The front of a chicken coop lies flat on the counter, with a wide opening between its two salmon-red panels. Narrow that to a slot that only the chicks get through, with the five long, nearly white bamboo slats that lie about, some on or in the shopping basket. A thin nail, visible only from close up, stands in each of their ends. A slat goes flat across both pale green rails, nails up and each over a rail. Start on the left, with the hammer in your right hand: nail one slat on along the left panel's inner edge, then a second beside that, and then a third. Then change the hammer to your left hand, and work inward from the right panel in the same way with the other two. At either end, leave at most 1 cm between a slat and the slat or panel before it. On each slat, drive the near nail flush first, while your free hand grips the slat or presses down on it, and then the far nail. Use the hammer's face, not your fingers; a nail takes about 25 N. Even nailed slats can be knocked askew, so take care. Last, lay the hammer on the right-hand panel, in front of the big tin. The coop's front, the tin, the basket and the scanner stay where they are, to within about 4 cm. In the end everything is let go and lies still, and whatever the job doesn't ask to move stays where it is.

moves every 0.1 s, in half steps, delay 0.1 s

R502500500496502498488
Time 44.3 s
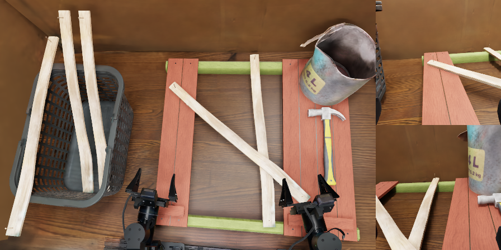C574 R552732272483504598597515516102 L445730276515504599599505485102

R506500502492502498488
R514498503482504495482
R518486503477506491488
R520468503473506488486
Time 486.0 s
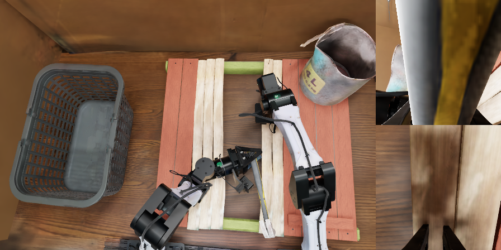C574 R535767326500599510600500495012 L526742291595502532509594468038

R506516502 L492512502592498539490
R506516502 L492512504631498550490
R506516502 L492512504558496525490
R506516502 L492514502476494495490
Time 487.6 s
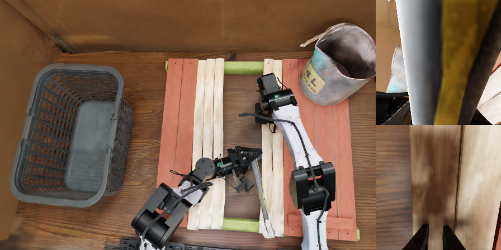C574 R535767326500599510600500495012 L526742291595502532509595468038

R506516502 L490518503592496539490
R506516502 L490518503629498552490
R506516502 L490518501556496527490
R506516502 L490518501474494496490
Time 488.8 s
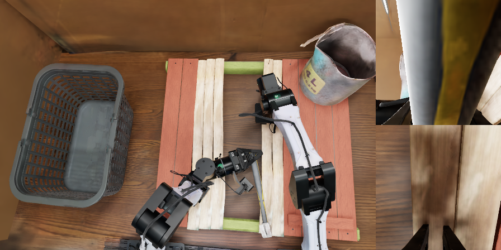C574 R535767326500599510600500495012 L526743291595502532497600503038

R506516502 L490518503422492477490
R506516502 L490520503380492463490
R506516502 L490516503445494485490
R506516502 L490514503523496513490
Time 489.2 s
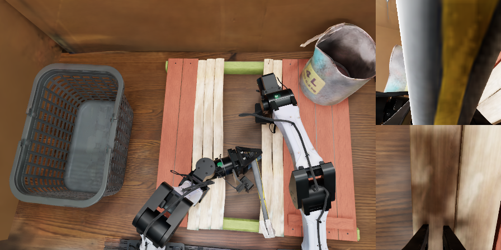C574 R535767326500599510600500495012 L526744291595503532508594468038

R506516502 L490514503592496537490
R506516502 L490514503631498550490
R506516502 L490516503558496525490
R506516502 L490516501474494496490
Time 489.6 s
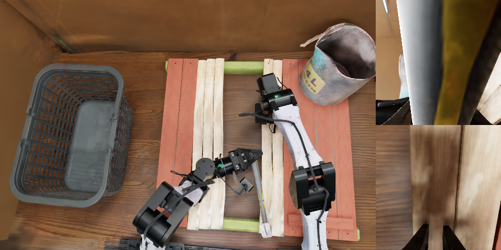C574 R535767326500599510600500495012 L526743291595502531497600503038

R506516502 L488520503421492479490
R506516502 L488520503380492463490
R506516502 L488518503443492485490
R506516502 L490520503521494515490
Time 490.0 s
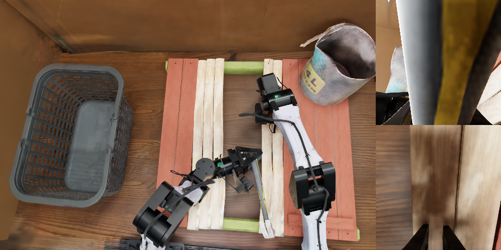C574 R535767326500599510600500495012 L526743291595502532509595469038

R506516502 L490520503590496539490
R506516502 L490520501629498552490
R506516502 L490520501556496527490
R506516502 L490518501474494496490
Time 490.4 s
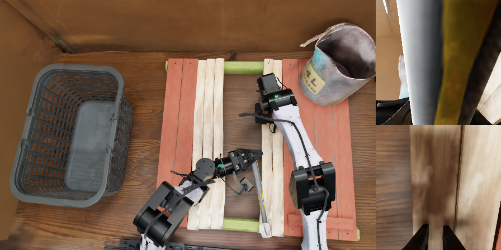C574 R535767326500599510600500495012 L526744291595502531497600504038

R506516502 L488520503420492477490
R506516502 L488520503380492463490
R506516502 L488516503445492485490
R506516502 L488514501523494513490
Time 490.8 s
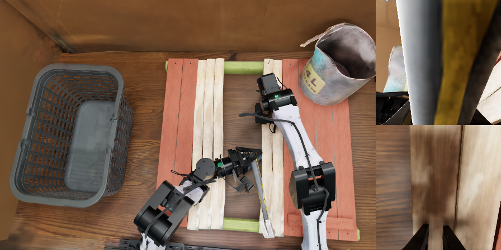C574 R535767326500599510600500495012 L526744291595502532508595468038

R506516502 L488514503592496539490
R506516502 L488514501629498552490
R506516502 L488516501558496525490
R506516502 L488516501474494496490
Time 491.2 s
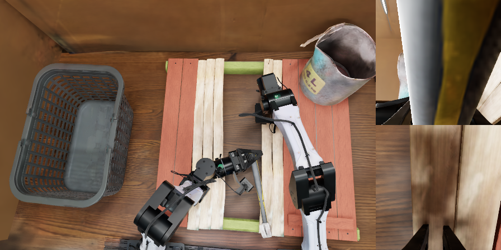C574 R535767326500599510600500495012 L526744291595502531497600504038

R506516502 L488520503420492477490
R506516502 L488520503378492463490
R506516502 L488518503443492485490
R506516502 L488516503521494513490
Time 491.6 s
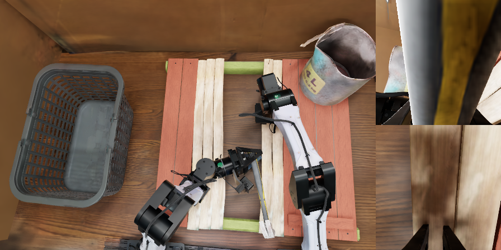C574 R535767326500599510600500495012 L527745291595502532509595469038

R506516502 L488516503592496539490
R506516502 L488516503629498552490
R506516502 L488518501558496527490
R506516502 L488518501474494496490
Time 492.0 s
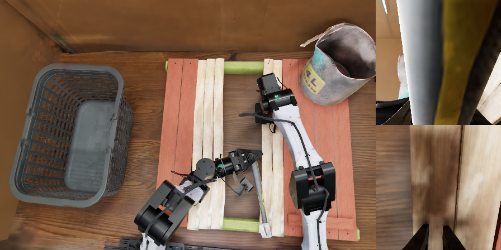C574 R535767326500599510600500495012 L527744291595502531497600504038

R506516502 L488518503466492494490
R506516502 L488518503470492494490
R506516502 L488516503482494499490
R506516502 L488516501488494501490
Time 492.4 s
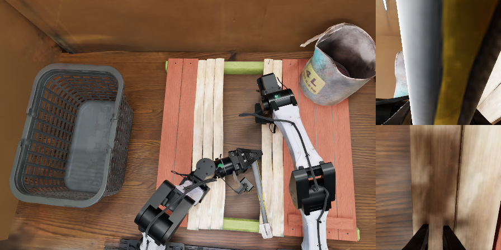C574 R535767326500599510600500495012 L526745291595502532500600493038

R506516502 L488516501490494503490
R506516502 L488516501492494502490
R506516502 L490516501494494502490
R506516502 L492512500
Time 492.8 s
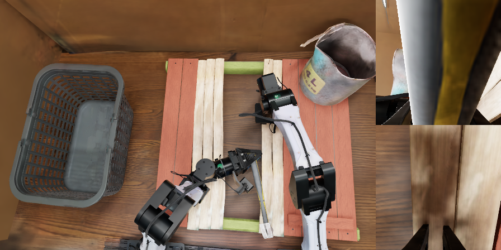C574 R535767326500599510600500495012 L526746291594503533500600490038

R506516502 L496506500
R506516502
R506516502
R506516502
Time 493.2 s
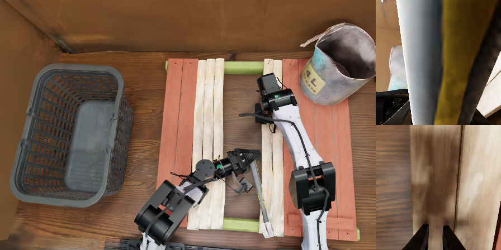C574 R535767326500599510600500495012 L525747291594504535500599489038

R506516500
R506516500
R506516502 L500500500488502497490
R506516502 L498500504477500491490
R506516502 L500500502447500479490
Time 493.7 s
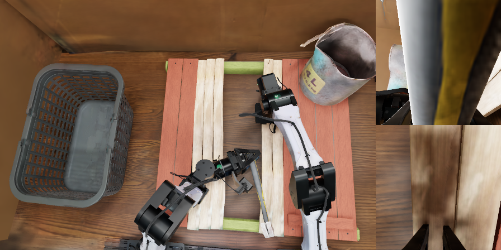C574 R535767326500599510600500495012 L525747291593504535501599485038

R506516502 L502498500420500469490
R506516500 L502498500477502491490
R506516502 L502498500545504515490
R506516500 L502498500607506540490
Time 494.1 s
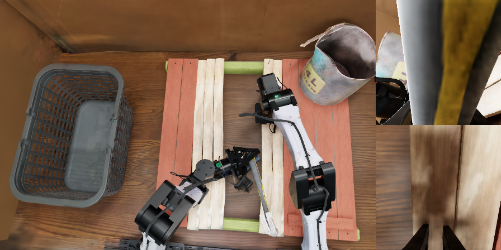C574 R535767326500599510600500495012 L525747291593505535508594468038

R506516502 L500498500639508552490
R506516502 L502498500566506524490
R506516502 L502500500482502493490
R506516502 L500502502428498472490
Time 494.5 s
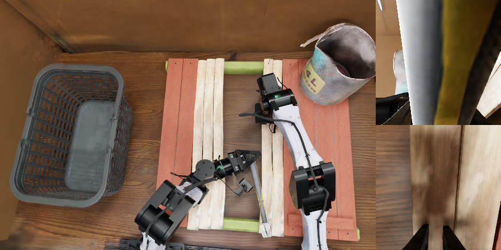C574 R535767326500599510600500495012 L525747291594504534496600500038

R506516502 L500502502387498457490
R506516502 L500500502449500481490
R506516502 L500498502529502510490
R506516502 L500496502598506536490
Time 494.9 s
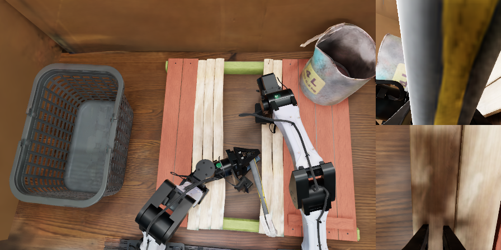C574 R535767326500599510600500495012 L525748291594505535507595469038

R506516502 L500496502635506550490
R506516502 L500498502563504522490
R506516502 L500498502481500491490
R506516500 L500500504428498472490
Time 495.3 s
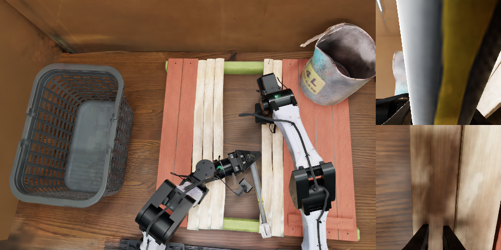C574 R535767326500599510600500495012 L525748291594505534495600499038

R506516502 L500500504387496457490
R506516502 L500498504451498481490
R506516502 L500496504529502510490
R506516502 L500496504598504536490
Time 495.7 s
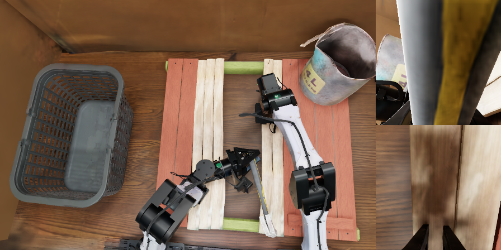C574 R535767326500599510600500495012 L525748291594505534506595469038

R506516502 L500498504635506550490
R506516502 L500498504563502522490
R506516502 L500498504481500491490
R506516500 L498500504428496472490
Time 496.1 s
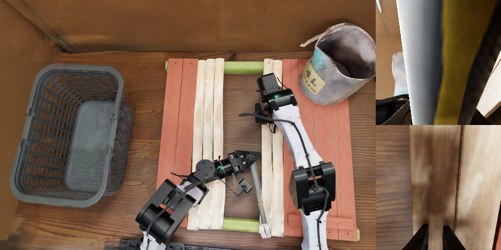C574 R535767326500599510600500495012 L525748291594505534495600500038

R506516502 L498500504387494457490
R506516502 L498496504451498479490
R506516502 L498496504529500508490
R506516502 L498498504598502536490
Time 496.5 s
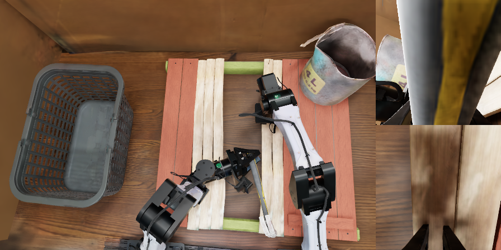C574 R535767326500599510600500495012 L525748291594505534507595469038

R506516500 L498500504635504550490
R506516500 L498500504563502522490
R506516500 L498502504482498493490
R506516500 L498504504426496472490
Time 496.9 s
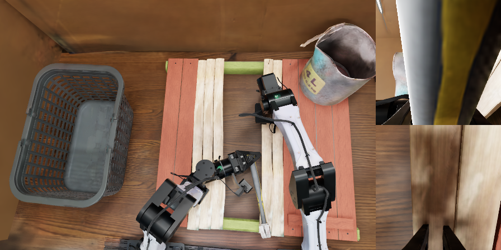C574 R535767326500599510600500495012 L525748291594504533495600500038

R506516500 L498502504385494457490
R506516502 L498500504449498481490
R506516500 L498498504527500508490
R506516500 L498498504598502536490
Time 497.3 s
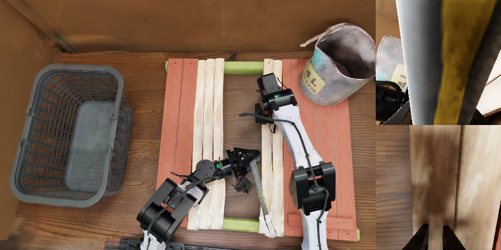C574 R535767326500599510600500495012 L525749291594505534506595469038

R506516502 L498500504635504550490
R506516502 L498500504563502522490
R506516500 L498500504481498491490
R506516502 L498502504426496472490
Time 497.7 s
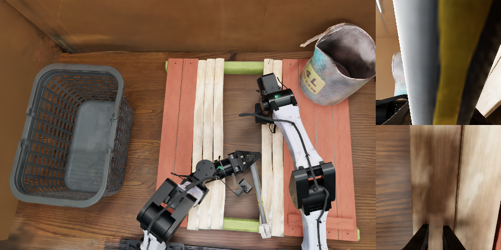C574 R535767326500599510600500495012 L525749291594505533495600500038

R506516500 L498502504385494457490
R506516502 L498498504451498481490
R506516500 L498498504529500508490
R506516502 L498498504598504536490
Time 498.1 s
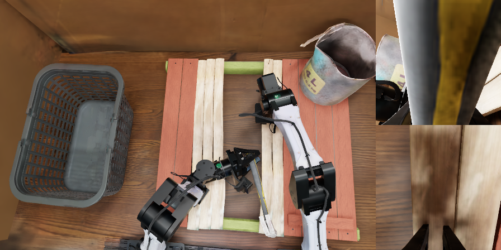C574 R535767326500599510600500495012 L525749291594505534506595469038

R506516500 L498500504635504550490
R506516502 L498500504563502522490
R506516502 L498502504480498493490
R506516500 L498504504426496472490
